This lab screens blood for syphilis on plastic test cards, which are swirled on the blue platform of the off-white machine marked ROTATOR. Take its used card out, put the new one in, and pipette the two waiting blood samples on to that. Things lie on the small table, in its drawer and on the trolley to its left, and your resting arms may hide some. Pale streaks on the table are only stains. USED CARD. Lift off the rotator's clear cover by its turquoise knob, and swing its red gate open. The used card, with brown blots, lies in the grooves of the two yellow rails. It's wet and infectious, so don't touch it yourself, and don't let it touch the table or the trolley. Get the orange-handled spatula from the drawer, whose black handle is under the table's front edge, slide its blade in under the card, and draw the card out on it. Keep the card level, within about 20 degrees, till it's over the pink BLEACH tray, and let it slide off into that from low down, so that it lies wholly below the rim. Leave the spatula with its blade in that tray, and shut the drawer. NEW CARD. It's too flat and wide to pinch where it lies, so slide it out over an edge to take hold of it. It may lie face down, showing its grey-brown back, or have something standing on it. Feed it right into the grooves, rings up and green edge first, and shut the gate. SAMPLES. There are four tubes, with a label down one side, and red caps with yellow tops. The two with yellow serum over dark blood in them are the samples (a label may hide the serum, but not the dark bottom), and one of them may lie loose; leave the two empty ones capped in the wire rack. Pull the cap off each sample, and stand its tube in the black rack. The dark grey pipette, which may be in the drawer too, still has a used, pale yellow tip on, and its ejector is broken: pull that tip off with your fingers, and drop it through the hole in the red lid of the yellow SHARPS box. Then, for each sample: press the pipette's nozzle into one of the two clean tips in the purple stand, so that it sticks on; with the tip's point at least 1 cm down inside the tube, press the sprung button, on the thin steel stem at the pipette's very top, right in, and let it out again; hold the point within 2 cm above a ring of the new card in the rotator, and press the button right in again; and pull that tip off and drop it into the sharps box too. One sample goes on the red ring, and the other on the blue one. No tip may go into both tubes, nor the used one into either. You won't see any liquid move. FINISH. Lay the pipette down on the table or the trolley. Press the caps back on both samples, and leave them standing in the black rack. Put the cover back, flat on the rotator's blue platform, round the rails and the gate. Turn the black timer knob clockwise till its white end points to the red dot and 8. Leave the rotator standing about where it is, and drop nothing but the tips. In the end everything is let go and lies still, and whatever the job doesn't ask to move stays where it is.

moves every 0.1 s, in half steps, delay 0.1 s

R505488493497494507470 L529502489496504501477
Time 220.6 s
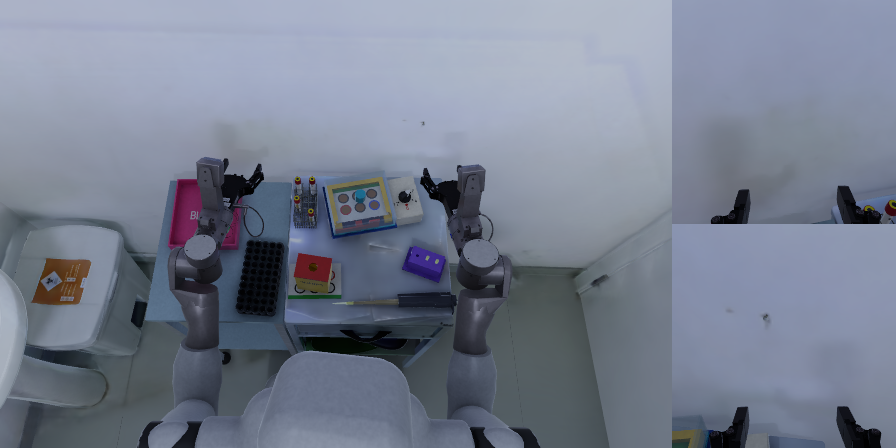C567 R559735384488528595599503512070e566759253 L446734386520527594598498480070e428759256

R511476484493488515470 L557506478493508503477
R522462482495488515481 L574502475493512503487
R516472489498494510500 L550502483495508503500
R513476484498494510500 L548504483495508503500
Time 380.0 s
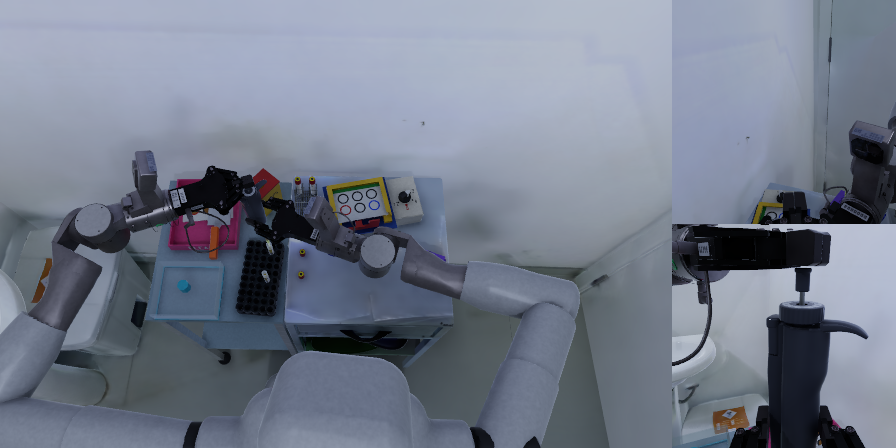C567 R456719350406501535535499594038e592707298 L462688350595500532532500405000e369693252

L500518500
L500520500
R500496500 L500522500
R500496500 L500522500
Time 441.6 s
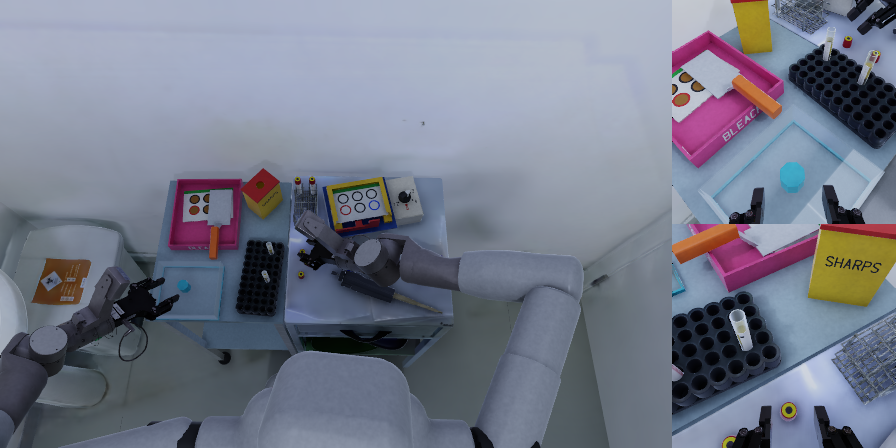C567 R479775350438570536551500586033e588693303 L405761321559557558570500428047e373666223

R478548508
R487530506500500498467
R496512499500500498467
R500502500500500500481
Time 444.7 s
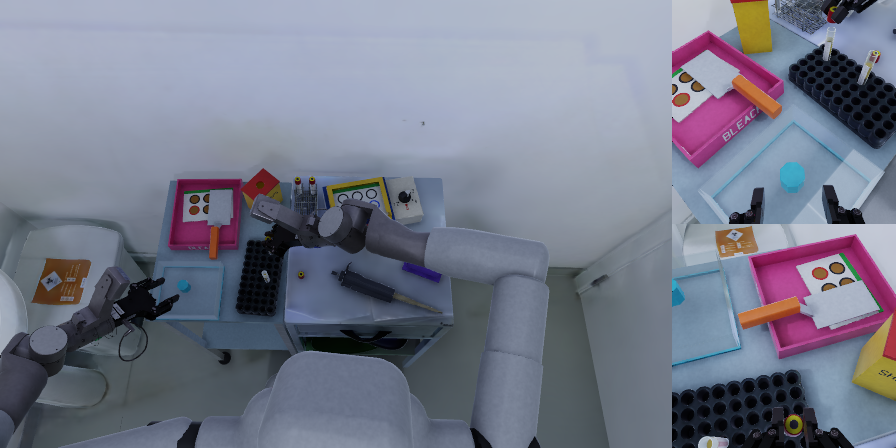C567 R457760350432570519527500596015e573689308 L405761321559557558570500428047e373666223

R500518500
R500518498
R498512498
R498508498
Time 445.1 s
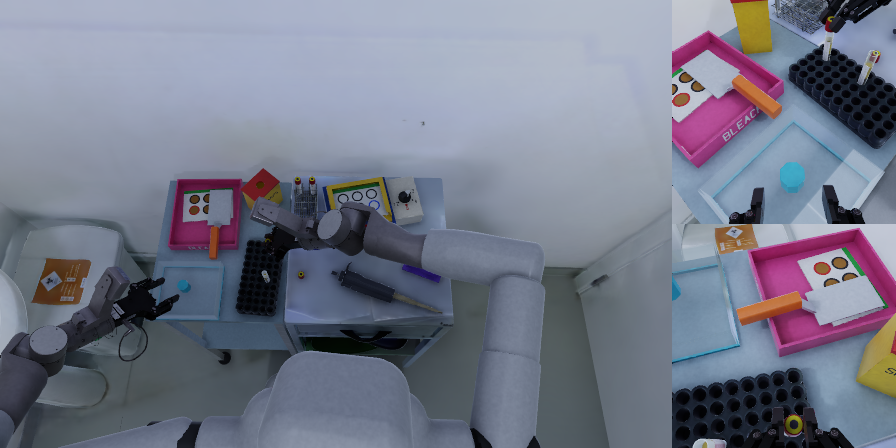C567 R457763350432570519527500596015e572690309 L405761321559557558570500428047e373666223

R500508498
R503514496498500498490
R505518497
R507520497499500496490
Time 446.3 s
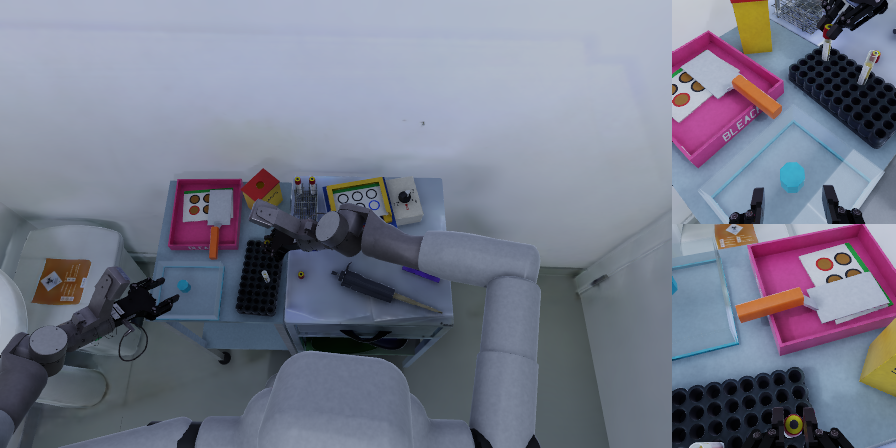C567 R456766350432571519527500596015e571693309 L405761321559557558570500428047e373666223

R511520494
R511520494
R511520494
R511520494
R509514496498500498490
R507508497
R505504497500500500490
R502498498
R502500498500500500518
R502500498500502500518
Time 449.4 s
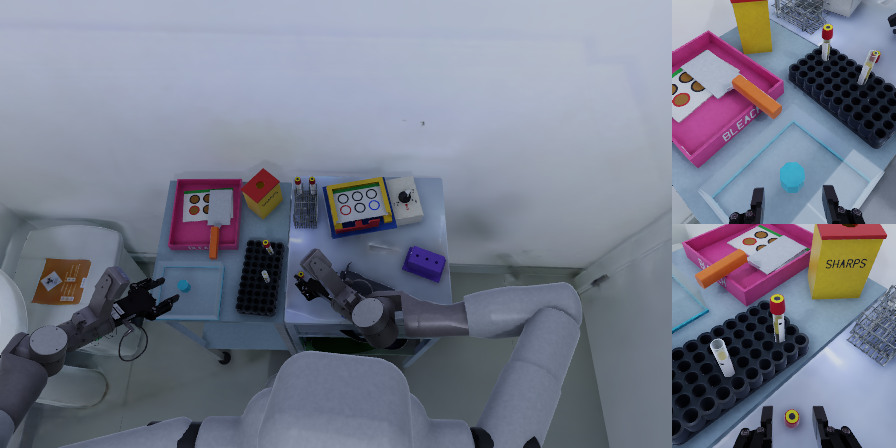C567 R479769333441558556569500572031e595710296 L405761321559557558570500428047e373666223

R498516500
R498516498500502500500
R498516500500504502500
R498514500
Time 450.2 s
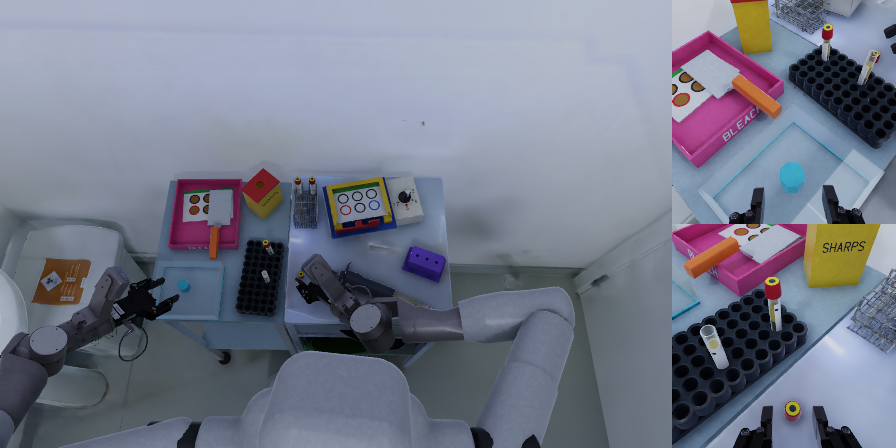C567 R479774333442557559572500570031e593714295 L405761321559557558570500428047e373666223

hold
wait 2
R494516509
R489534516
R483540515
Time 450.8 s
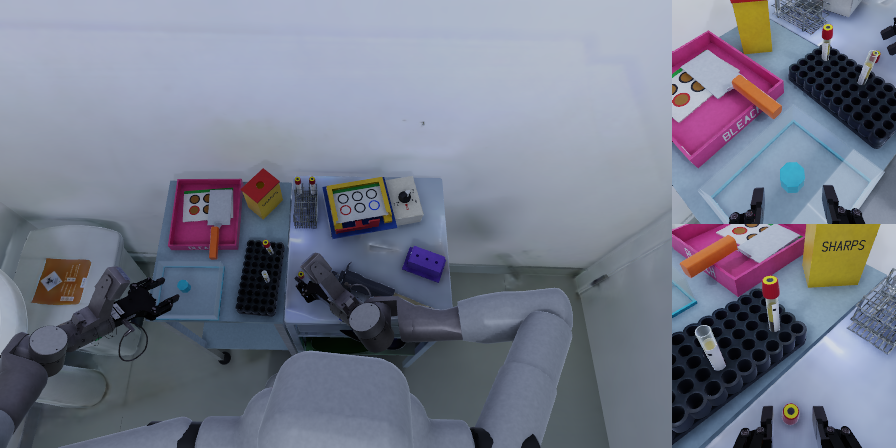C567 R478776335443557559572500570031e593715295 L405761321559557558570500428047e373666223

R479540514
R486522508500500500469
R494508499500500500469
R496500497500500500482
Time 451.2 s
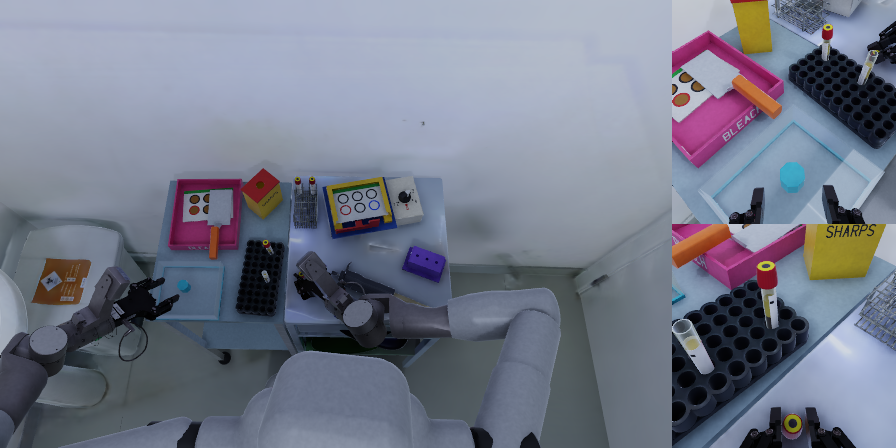C567 R476782338443557559572500570017e589718296 L405761321559557558570500428047e373666223

R496500497500500500486
R496500497500500500486
R498502498500500500486
R498478498
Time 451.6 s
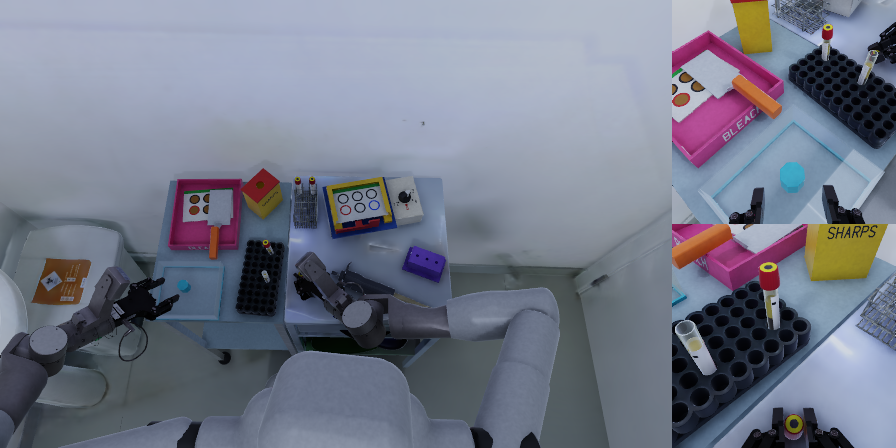C567 R476782338443557559572500570015e589718296 L405761321559557558570500428047e373666223

R498452498
R480424490500490502490
R463414479500480502490e509474508
R456406475504476501490e504474509
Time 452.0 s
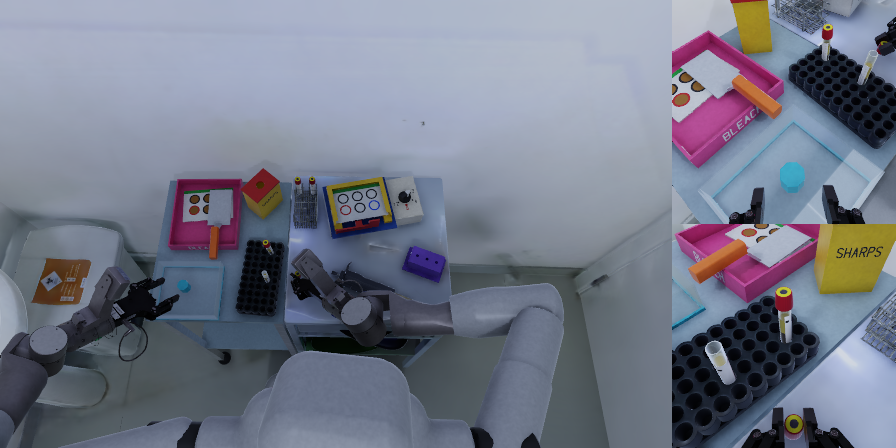C567 R473773335440558555568501573015e590714297 L405761321559557558570500428047e373666223

R456408473502476502490
R456420475502476502490
R455428477504478501490
R472466489502488500490
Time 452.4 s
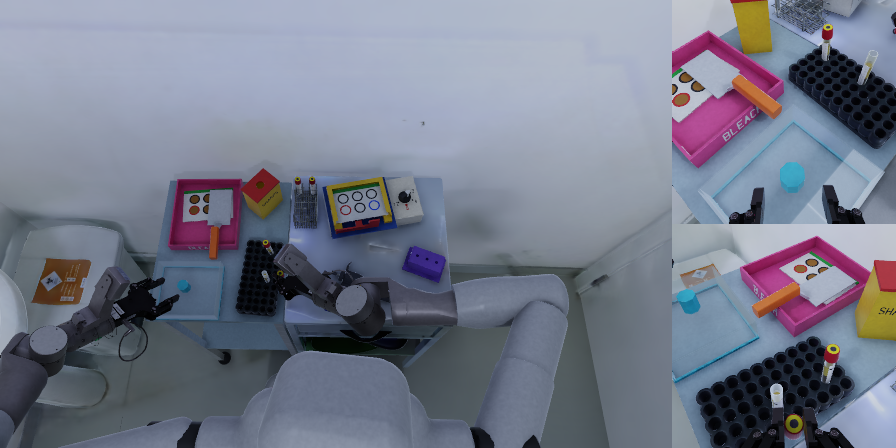C567 R464757329431558544555501584015e589709299 L405761321559557558570500428047e373666223

R486494499
R495512503
R493514503
R493514503e494516497
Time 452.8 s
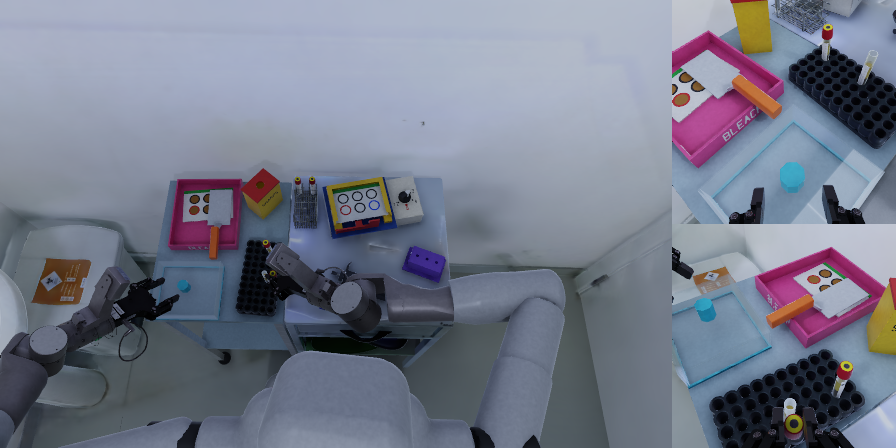C567 R461756329430557542552500586015e587708301 L405761321559557558570500428047e373666223

R494512501e496516497
R496508499
hold
hold
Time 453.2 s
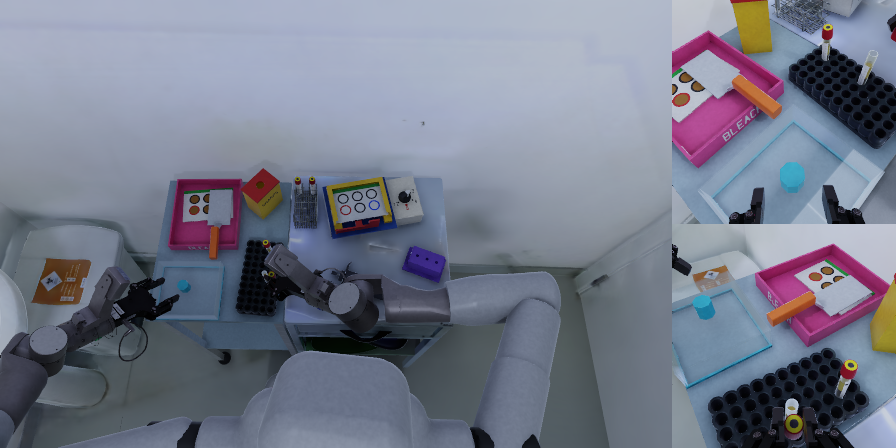C567 R461758329430557542552500586015e586710301 L405761321559557558570500428047e373666223

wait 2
R488502508
R477506514
R474508518
R475510516
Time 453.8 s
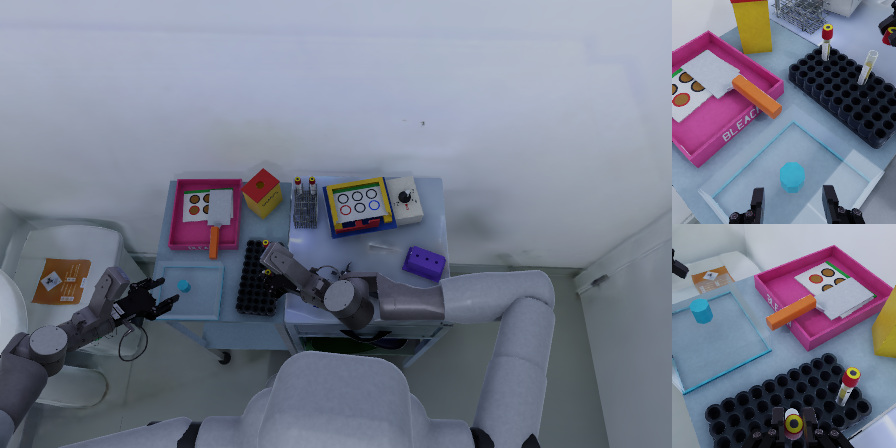C567 R458759331430557542552500586015e584710302 L405761321559557558570500428047e373666223

R484512511
R493516503
R500520500
R500520498
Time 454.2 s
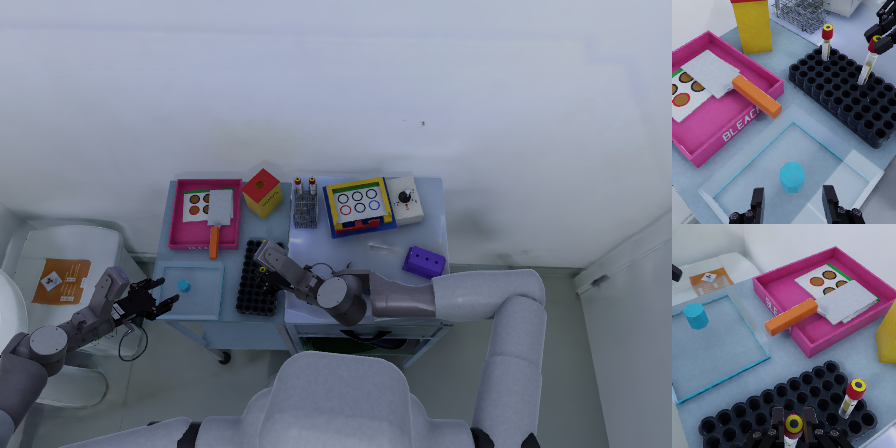C567 R455761333430557542552500586015e581711302 L405761321559557558570500428047e373666223

R500512500
R498508500
R500510500
R502514498498500498490
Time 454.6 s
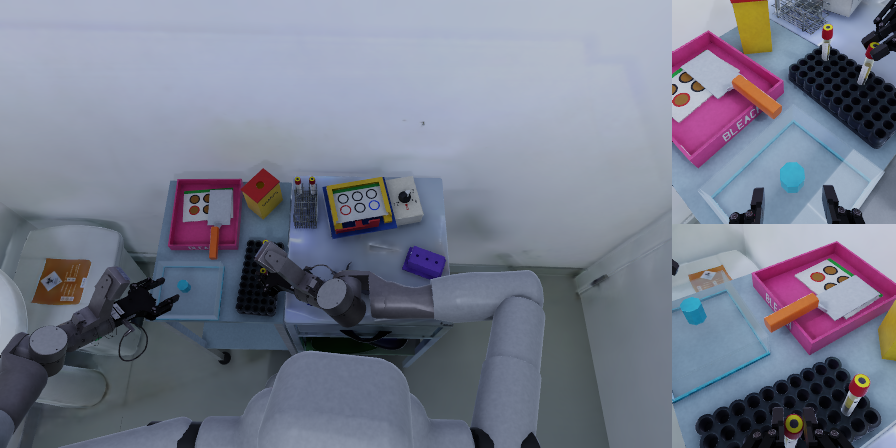C567 R455763333430557542552500586015e580712302 L405761321559557558570500428047e373666223

R505518497
R505522495
R505520495
R505516497499498496490
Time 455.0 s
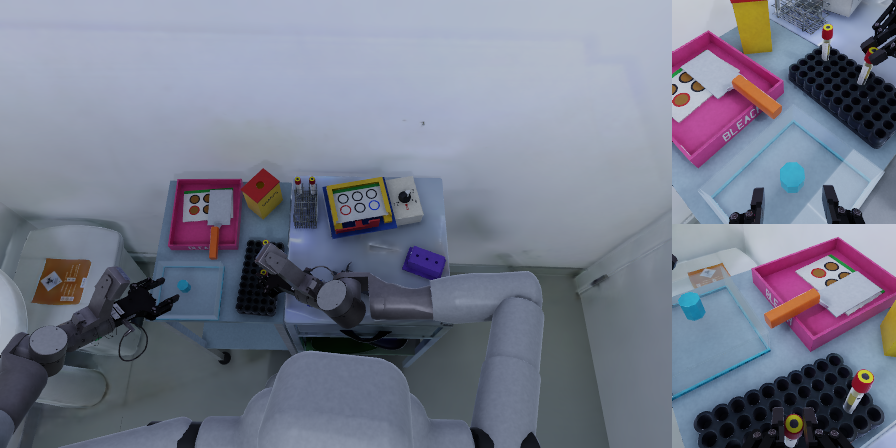C567 R455765333430557542552500586015e580713302 L405761321559557558570500428047e373666223

R507522497497498495490
R509522496e501512494
R509522496e501512494
R509520496497502495490
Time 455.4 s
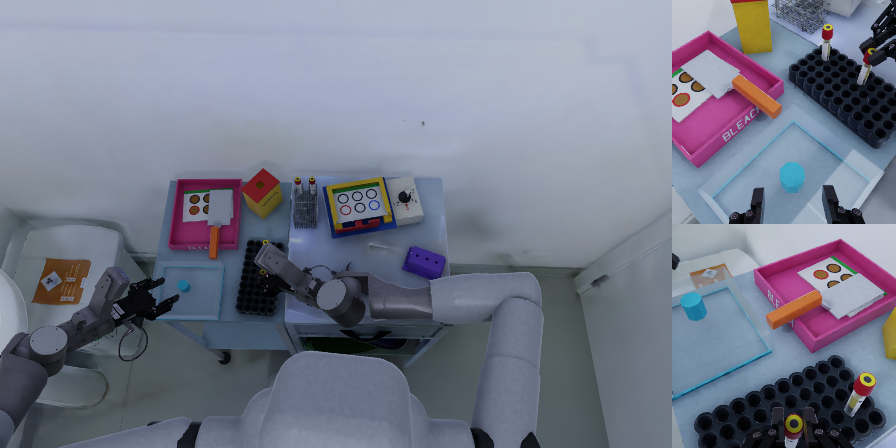C567 R454765333429557542551500586015e580714302 L405761321559557558570500428047e373666223

R511520496497502495490
R509520494497500495490
R509520494497500495490
R509520494497500495490
R509520494497500495490
R509520494497500495490
R505510497498500498490 L509514506
R502498498500500500490 L518526514
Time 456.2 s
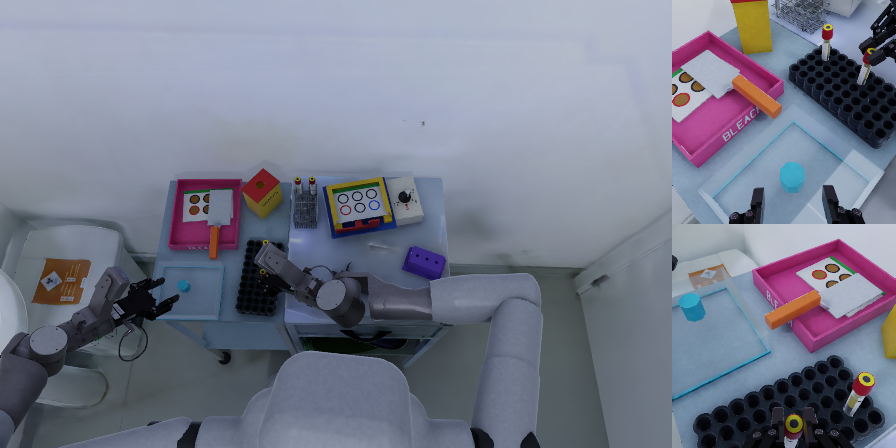C567 R454765333429557542551500586015e580714302 L405761321558557558570501428047e373667223

R502500498500500500518 L521532516
R502502498498500500518 L519532516
R502502500498500500514 L519530518
L521528518
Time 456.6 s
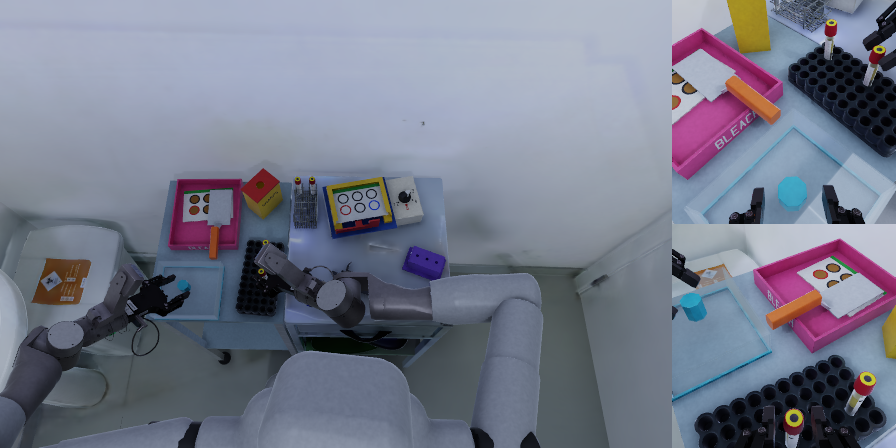C567 R454765332429557542551500586030e580714302 L410767325559557558570501428047e371672227

R504500503 L512516510498500500460
L504504503498500500460
L498498502500498500466
L498500500500500500477
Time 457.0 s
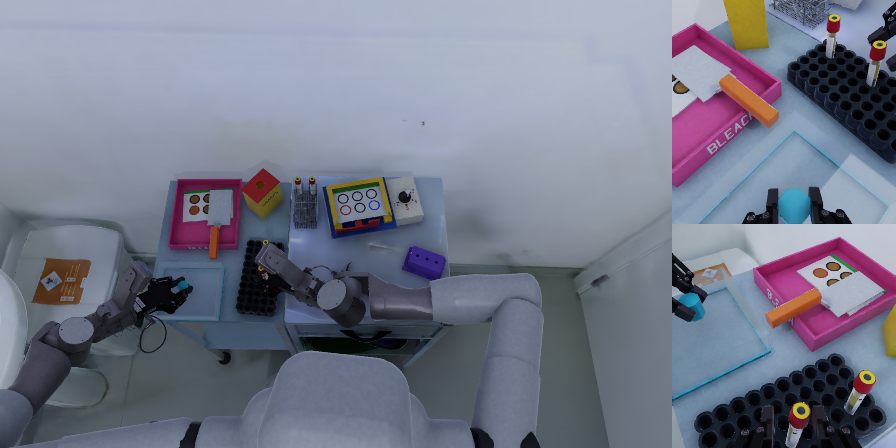C567 R455766333429557542551500586031e580714302 L412770326559557557570500428024e370674230

L498500500500500500477
L500500500500500500477
R516476491
R530452483
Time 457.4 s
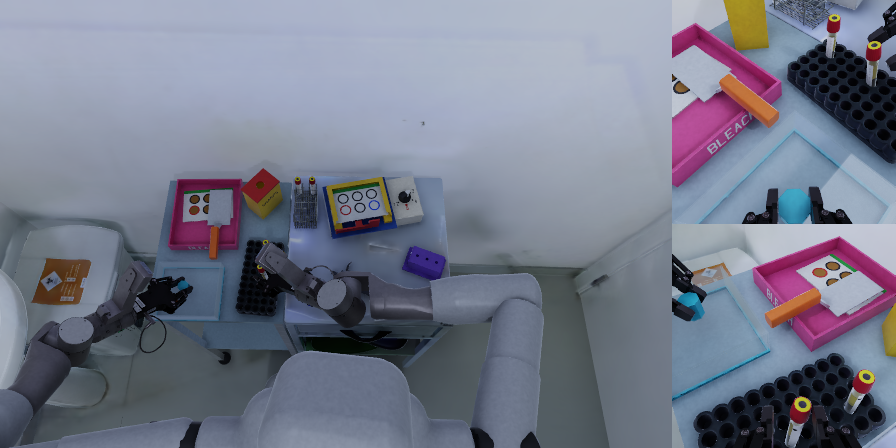C567 R455765332430558541551501586031e581714301 L412770326559557557570500428024e370674229

R547456487
R563474492
R566488496e566494466
R567494499e565498459
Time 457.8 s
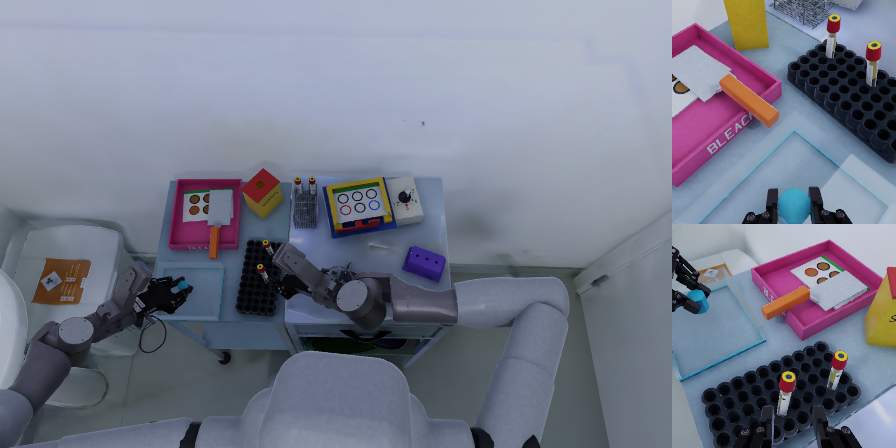C567 R466758330429557541551501586031e592710297 L412770326559557557570500428024e370674229

R571498499
R575502500
R551502501
R550502503 L498482498
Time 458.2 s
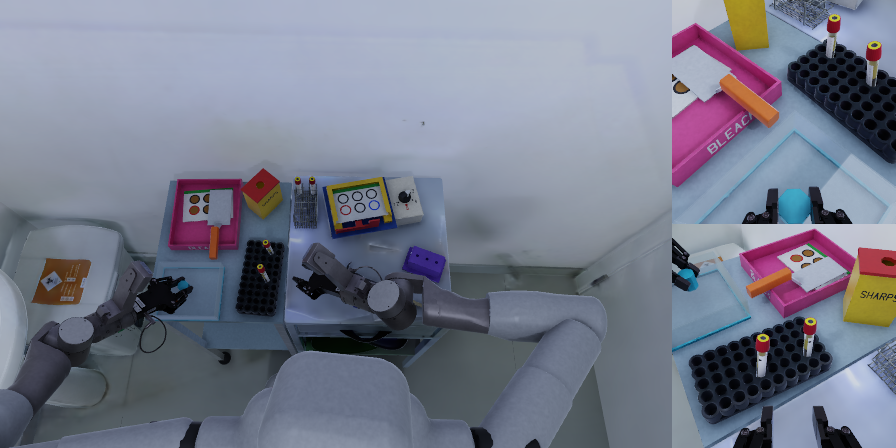C567 R479758330430558541551501586031e604708289 L412770326559557557570500428024e370674229

R561500499 L499464496
R575504504 L500452498
R550502503 L502462502
R553502502e533494453 L504464503
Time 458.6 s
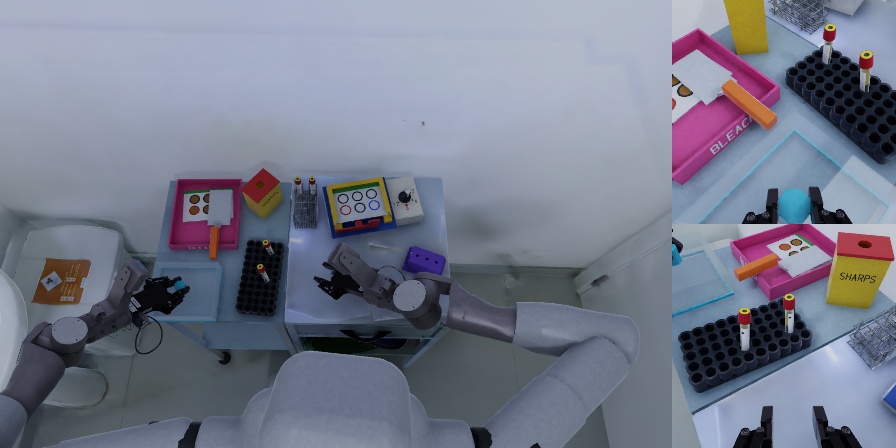C567 R491758330429558541551501586031e613704280 L411765325558558557570499429024e372671226

R562498497e540490438 L508458501
R575502502 L509450504
R551502501 L507464503
R551500499 L523468517
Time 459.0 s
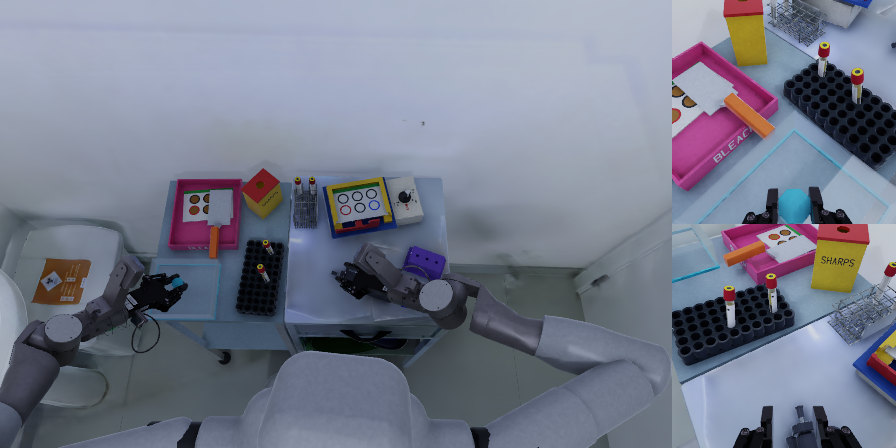C567 R503758330429558541551501586031e621701269 L412758324558558557570499429024e373668223

R562498493 L543466529502500498490
R576498498 L554456537
R551500499 L540468526
R520500500 L541470528504500499490
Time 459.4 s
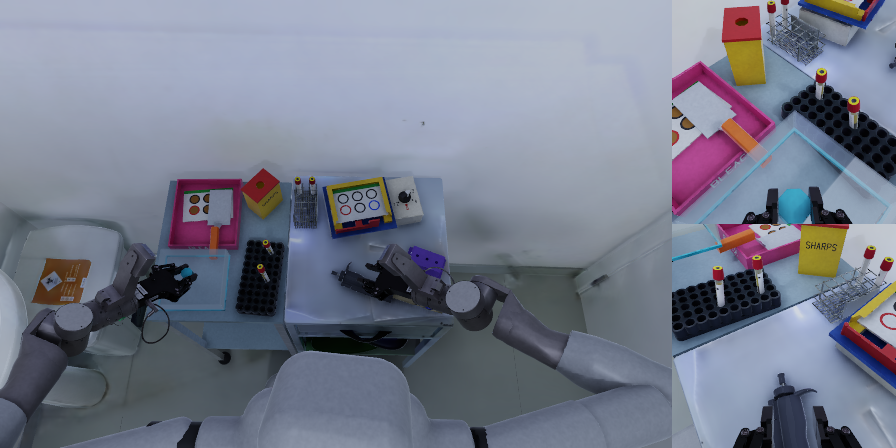C567 R515758329429558541551501586031e625698258 L419752329558558557571499429024e373669223

L553468534
L566460539
L544470527
L544472527506500499490
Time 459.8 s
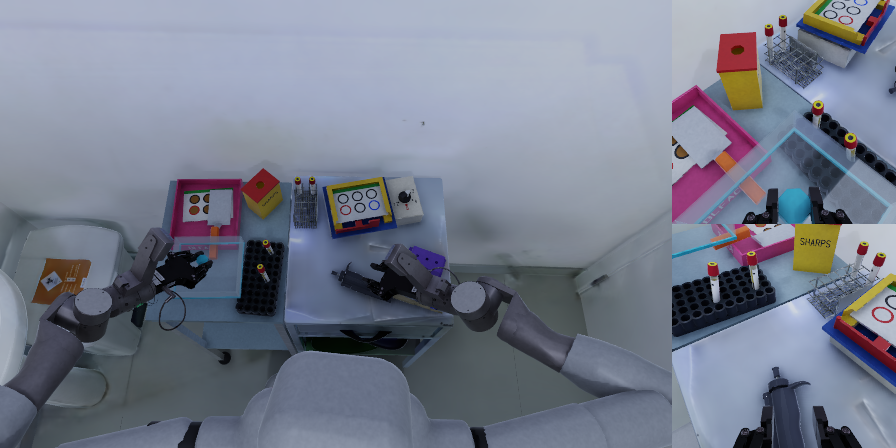C567 R517758329430558542551501586031e626697256 L428748335558558558571499430024e371672226

L553472534
L568464537
L544470525
L544472525
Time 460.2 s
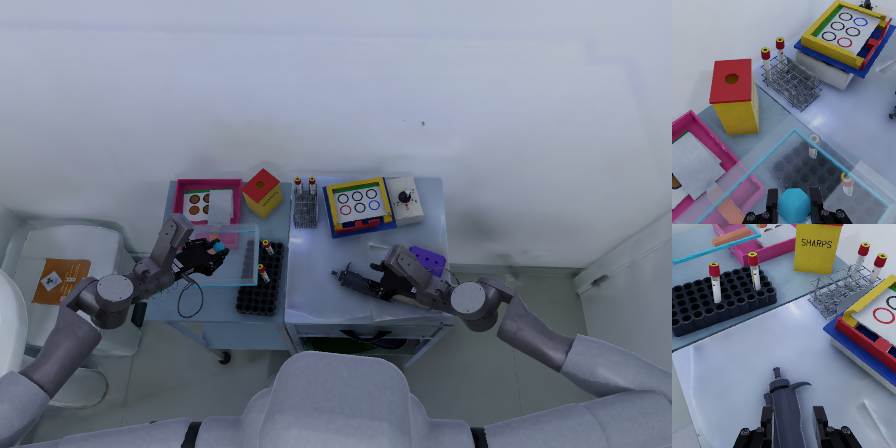C567 R517758329430557542551501586031e626697256 L437744341557558559572500431024e369678231

L555476533502498498490
L570468538505500497490
L547474523505502497490
L546476525
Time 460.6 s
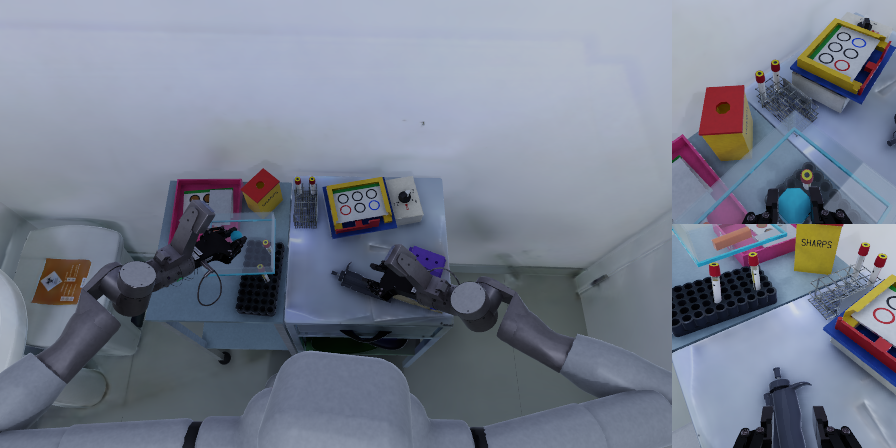C567 R517758329430557542551501586031e626697256 L447741346556557560573499432024e368686239

L555480533
L570472538505500497490
L546476525
L547480523
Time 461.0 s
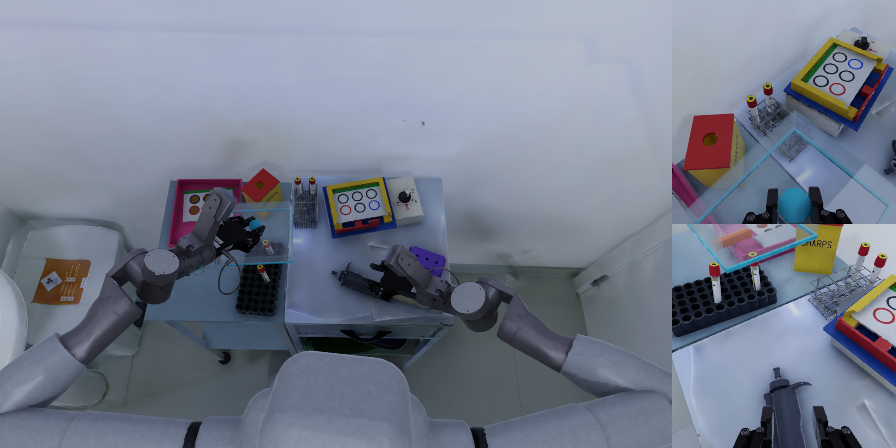C567 R517758329430557542551501586031e626697256 L457739351556557560573499432024e369695250

L557484531504498499490
L573480534505498497490
L549484521
L547488523
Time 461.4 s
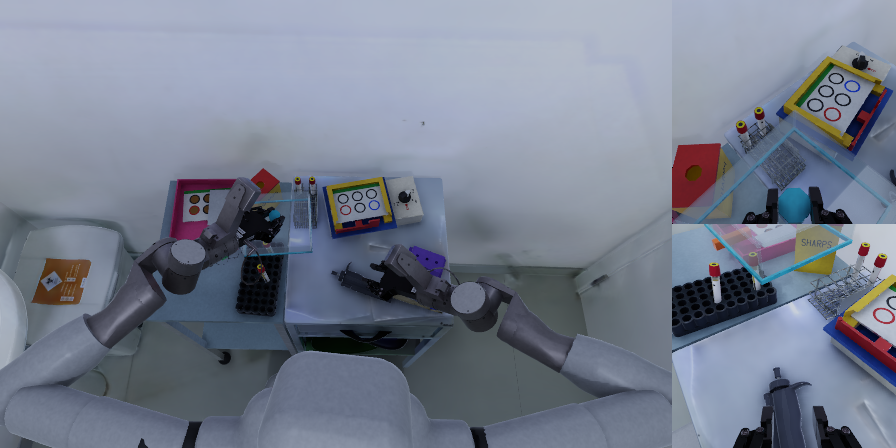C567 R517758329430557542551501586031e626697256 L468737357555556562575500433024e373704261

L556494529503498496490
L572492530503498494490
L548494517
L548496517502498498490
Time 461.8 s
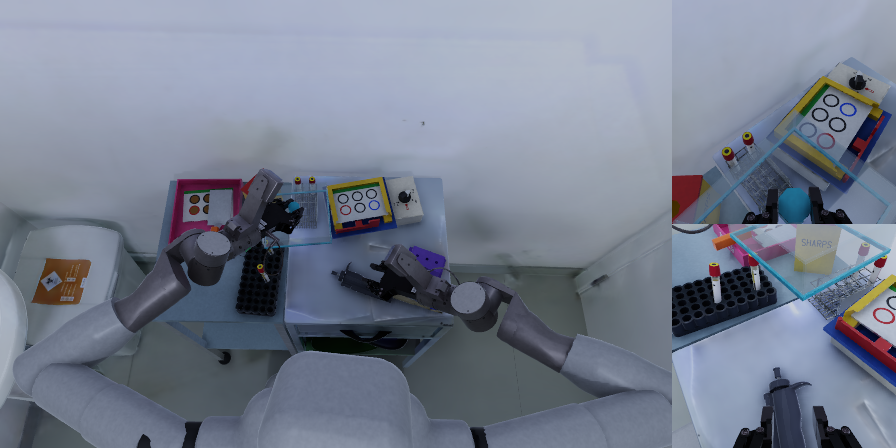C567 R517758329430557542551501586031e626697256 L478738362555555563576499435024e379711272

L558500525504496499490
L575500524505498497490
L548496515
L548492517503498496490e543530531
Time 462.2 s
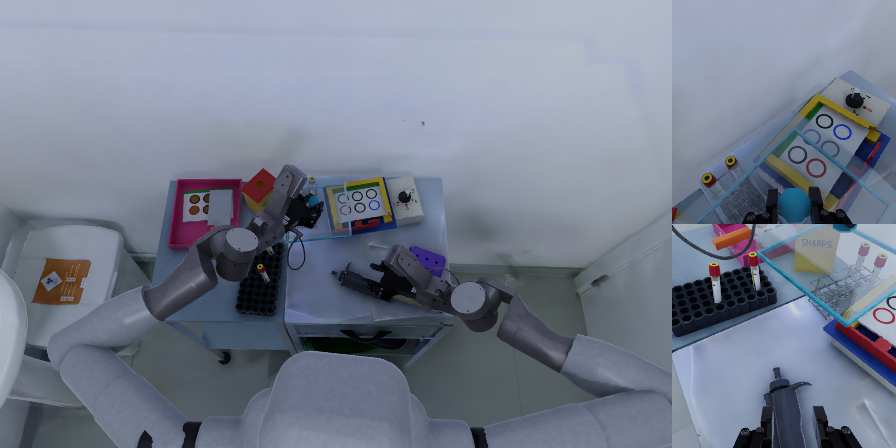C567 R517758329430557542551501586031e626697256 L489739366554553565577500437024e387717281

L558492525505494497490e560538540
L575492524503494494490
L548494513
L544488514503498496490
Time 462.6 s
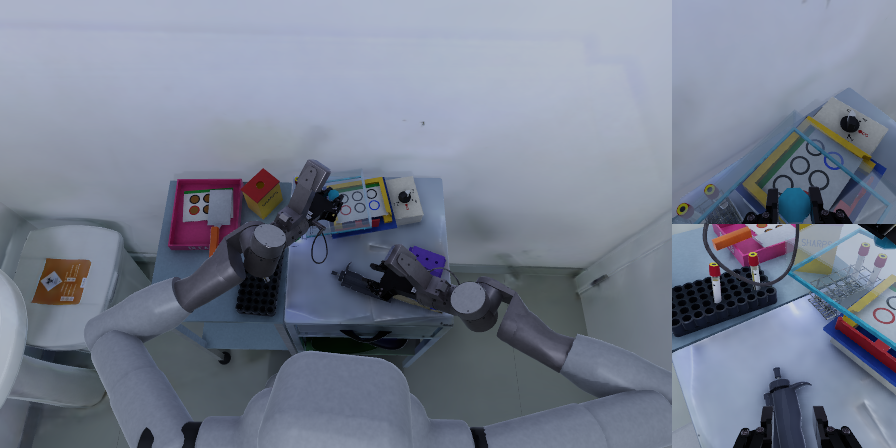C567 R517758329430557542551501586031e626697256 L500739370552552568580500440024e398723288

L546484525505496497490
L551482522505496497490
L539484520
L532486514
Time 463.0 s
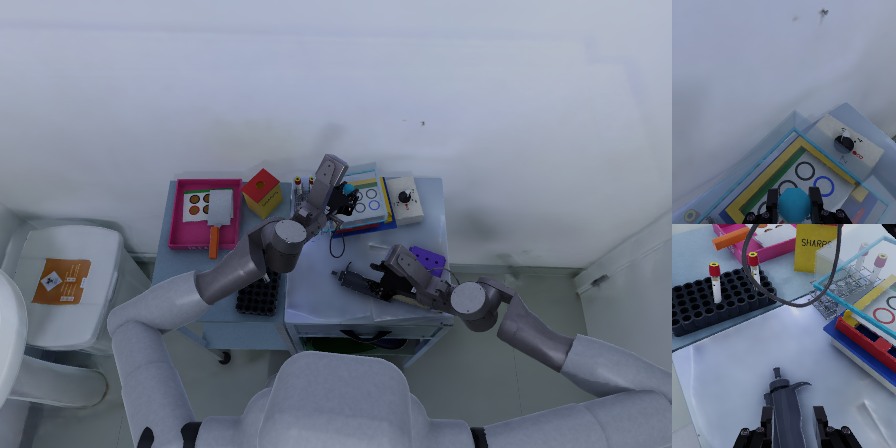C567 R517758329430557542551501586031e626697256 L508738374550550570582499442024e406725293

L519488510502498498490
L513496509
L511502506
L509506506
